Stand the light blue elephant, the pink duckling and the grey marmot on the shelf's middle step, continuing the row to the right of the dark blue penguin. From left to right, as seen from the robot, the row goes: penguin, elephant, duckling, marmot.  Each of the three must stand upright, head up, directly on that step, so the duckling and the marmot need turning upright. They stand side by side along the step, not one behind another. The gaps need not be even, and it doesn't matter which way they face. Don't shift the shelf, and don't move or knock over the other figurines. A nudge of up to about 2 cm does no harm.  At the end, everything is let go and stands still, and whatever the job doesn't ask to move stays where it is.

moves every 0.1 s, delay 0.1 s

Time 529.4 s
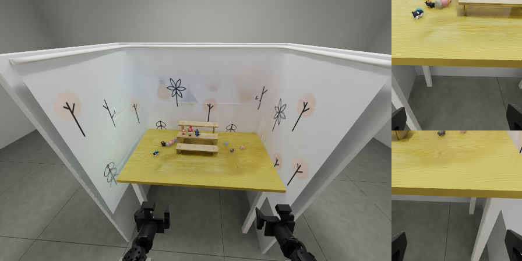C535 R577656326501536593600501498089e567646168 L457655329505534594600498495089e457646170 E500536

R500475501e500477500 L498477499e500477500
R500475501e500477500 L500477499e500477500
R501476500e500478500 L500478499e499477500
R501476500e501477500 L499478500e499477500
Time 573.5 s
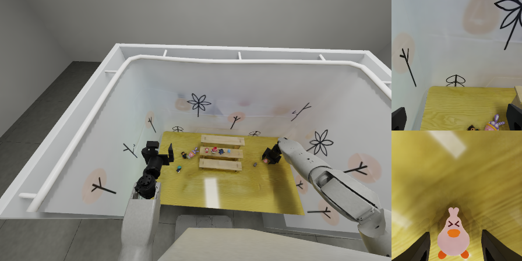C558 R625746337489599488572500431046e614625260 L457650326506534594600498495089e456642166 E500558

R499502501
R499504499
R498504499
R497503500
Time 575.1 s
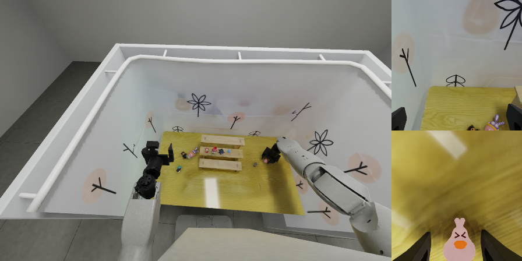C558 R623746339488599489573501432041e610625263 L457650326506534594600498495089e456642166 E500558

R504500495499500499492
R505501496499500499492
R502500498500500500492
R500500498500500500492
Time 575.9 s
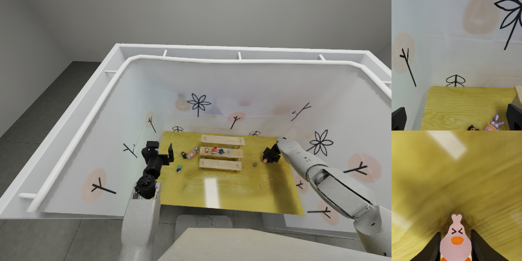C558 R624746338489599488573500431026e612625261 L457650326506534594600498495089e456642166 E500558

R501500499500500500506
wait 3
R500492500
R500485501
R502476503502500499500
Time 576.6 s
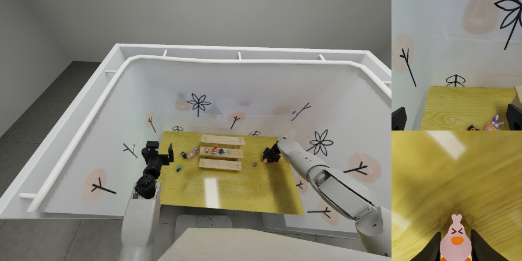C558 R623744337489599488573500432026e616625258 L457650326506534594600498495089e456642166 E500558

R505469505504499497500
R495472506509496493500
R486478506514494488500
R473485504517491487500
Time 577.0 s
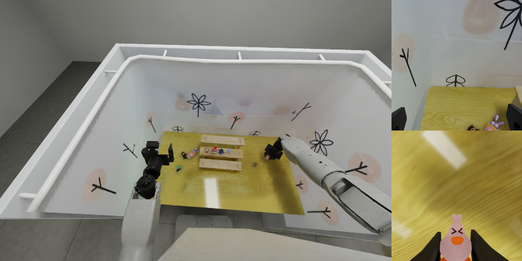C558 R624733342500600500575500434026e626623250 L457650326506534594600498495089e456642166 E500558

R464490501517489487500
R460491501518489487500
R461488504520490488500
R462484504520490489500
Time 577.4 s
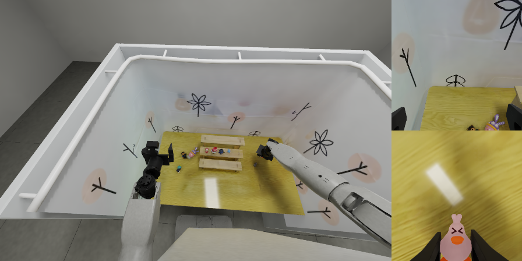C558 R608730344518595527584499445026e630624241 L457650326506534594600498495089e456642166 E500558

R465482502520489489500
R466478500520489490500
R465477497520489491500
R465476493520489492500
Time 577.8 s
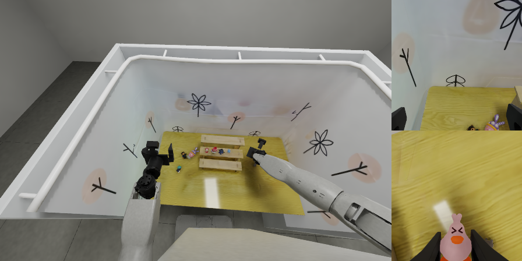C558 R594722345526579556591500459026e631625235 L457650326506534594600498495089e456642166 E500558

R463477491520489493500e499506481
R462479489520489494500e495509479
R461484486520489495500
R458489486519489496500
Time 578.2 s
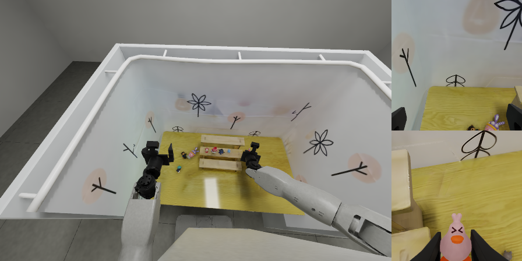C558 R582713342523556580596499474026e631628229 L457650326506534594600498495089e456642166 E500558

R456491488520489496500
R459496497519490498500e474520486
R464504504516491499500e467523488
R479514506509496500500
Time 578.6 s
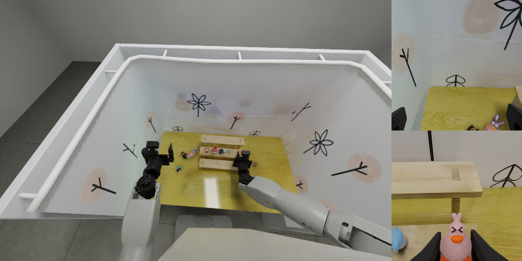C558 R567710341512531594599499488026e624633225 L457650326506534594600498495089e456642166 E500558

R486519506503498500500
R494507509
R497498508
R499494506
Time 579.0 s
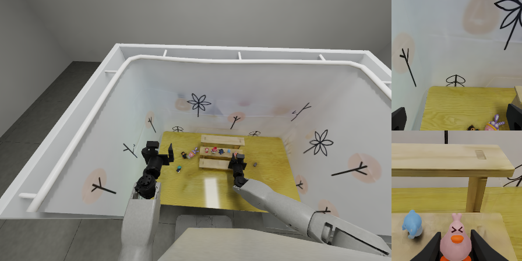C558 R563717341510530595599499489026e617637224 L457650326506534594600498495089e456642166 E500558

R500496505
R500496504
R500496503
R500497502
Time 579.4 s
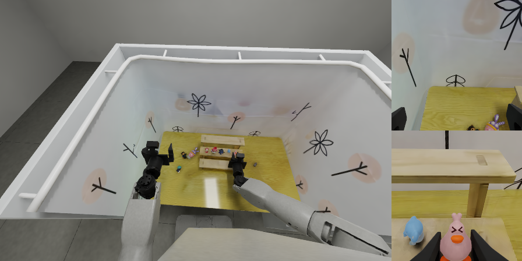C558 R563716342510529595599499489026e617637225 L457650326506534594600498495089e456642166 E500558

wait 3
R500501501
R499503502
R498504503501499500500
R499506503
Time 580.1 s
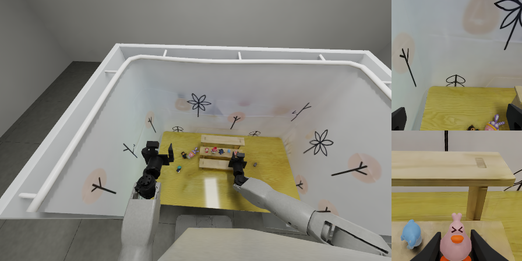C558 R564716343510529595599499490026e617638225 L457650326506534594600498495089e456642166 E500558

R497505502e491505495
R496503500e491505492
R497503499
R496508494
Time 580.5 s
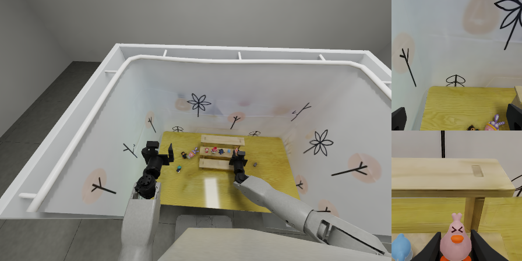C558 R565716346510526596599499490026e615639225 L457650326506534594600498495089e456642166 E500558

R496508494
R497506496
R497505497
R497505497e493504493
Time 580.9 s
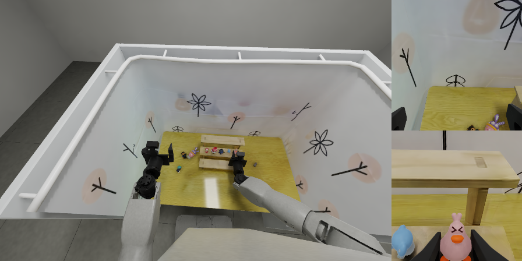C558 R565718345510527596599499490026e614639225 L457650326506534594600498495089e456642166 E500558

R497505497e493504492
R497507494
R496507494
R497507495
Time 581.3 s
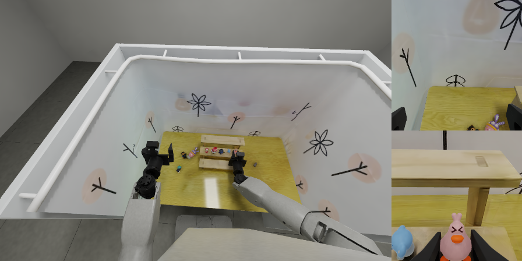C558 R564718346510526596599499490026e612640224 L457650326506534594600498495089e456642166 E500558

R497508495
R500500500500500500500
hold
hold
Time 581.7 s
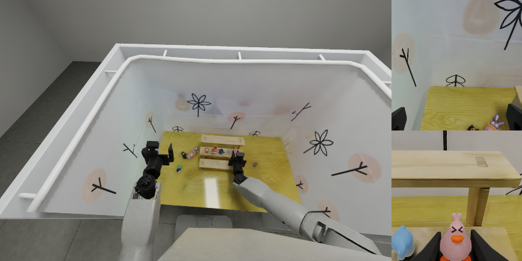C558 R564718346510525596599500490026e612640224 L457650326506534594600498495089e456642166 E500558

R499502498
R498502498499500500514
R499502498499500500510
R499501499500500500506
R498501499
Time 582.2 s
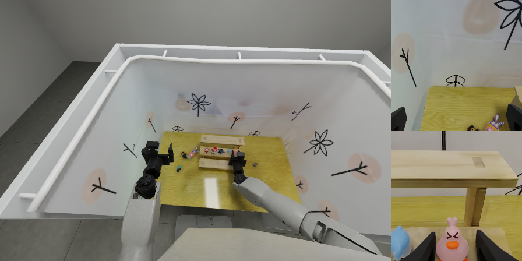C558 R565718346510525596599499490036e612640224 L457650326506534594600498495089e456642166 E500558

R498501499
R498501499
R498498491
R498494483
R499492469498500500500
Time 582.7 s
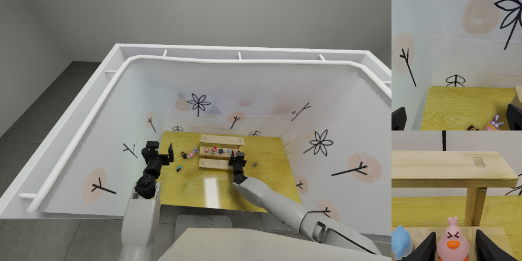C558 R563717345510525596599500490036e613640222 L457650326506534594600498495089e456642166 E500558

R501490462497500500500
R516499464489503500500e520492467
R525508469481505501500e519491470
R531515477476507503500
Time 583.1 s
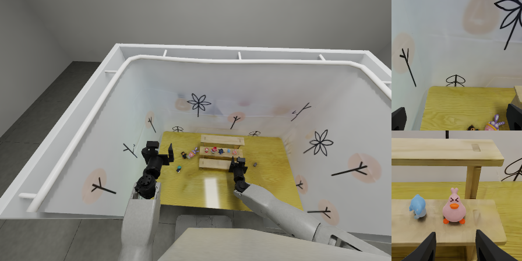C558 R566718331513540591599500486036e619638214 L457650326506534594600498495089e456642166 E500558

R531520482475506503500
R536516495477508504500
R541512502478510504500e505496500
R539511503478511505500e500499501
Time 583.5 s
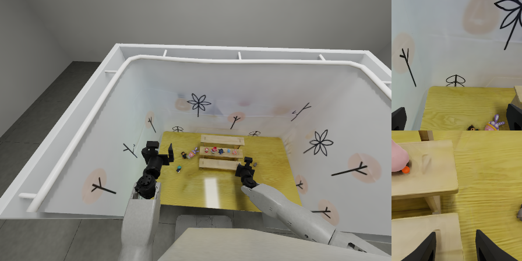C558 R579727325517571569597499477036e623635211 L457650326506534594600498495089e456642166 E500558

R536512501478511506500
R528512499477511507500
R529509503477511507500
R527502510478512509500
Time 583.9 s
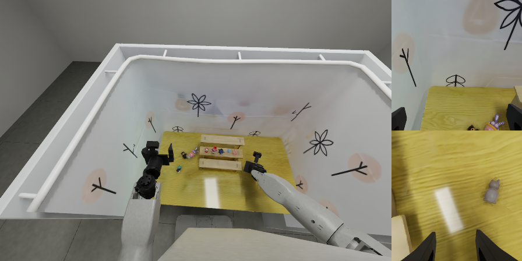C558 R591733323516591538593499463036e623635215 L457650326506534594600498495089e456642166 E500558

R525496517479512510500e485505526
R522495518480511510500e483504531
R516499513479511511500
R511501510480510512500
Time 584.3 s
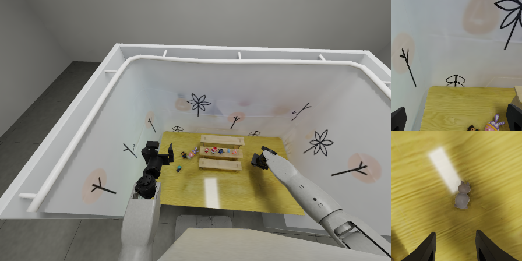C558 R600733327504600506586500449036e620636226 L457650326506534594600498495089e456642166 E500558

R512498513483510511500
R512497514485509510500e520470554
R516497513484508510500e521464558
R526497515487508507500e511471550
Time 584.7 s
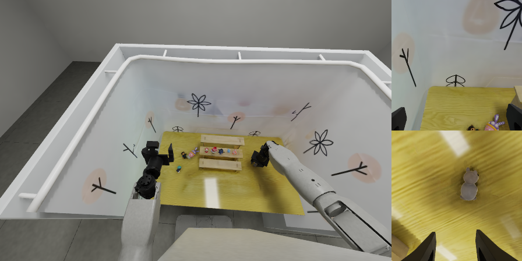C558 R598735327488598486582502442036e619632240 L457650326506534594600498495089e456642166 E500558

R528498516489508505500e502479542
R520496514494506503500e498487528
R511495511
R501496504
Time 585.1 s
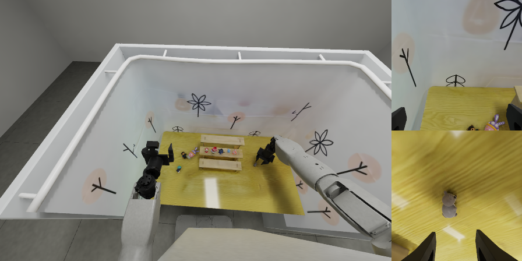C558 R607733333482596480576500436036e620627250 L457650326506534594600498495089e456642166 E500558

R499502496
R499502496
hold
hold
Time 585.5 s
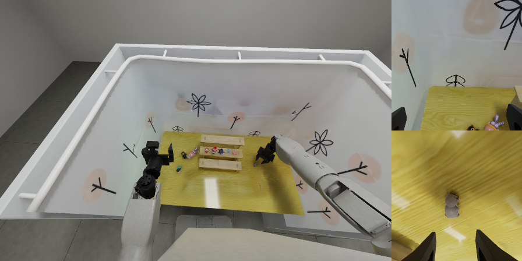C558 R607734332482596479577500436036e620627250 L457650326506534594600498495089e456642166 E500558

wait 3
R500502500
R499505500500499499500
R498505500
R498505500
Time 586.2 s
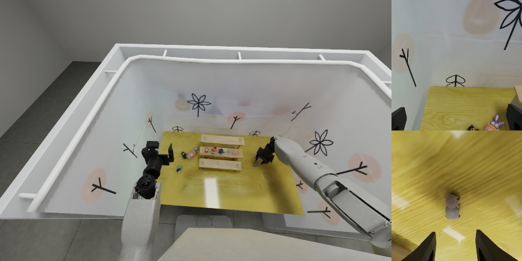C558 R606736331483596478577499437036e619627251 L457650326506534594600498495089e456642166 E500558

R499504502501499500500
R500504501
R499504501501498499500
R498504503
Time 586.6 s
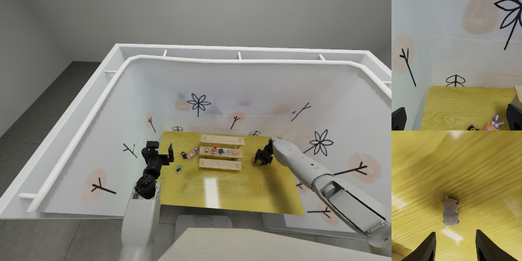C558 R605739330484596479578499438036e618628251 L457650326506534594600498495089e456642166 E500558

R499503503
R499503503501499499500
R499504502
R499503501
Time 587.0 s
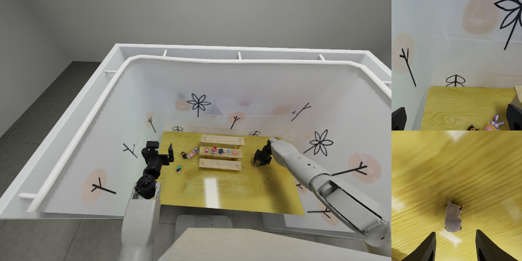C558 R605741330485597479579499439036e617628252 L457650326506534594600498495089e456642166 E500558

R499504501e498497506
R500504502e498497506
R502502503
R502502504
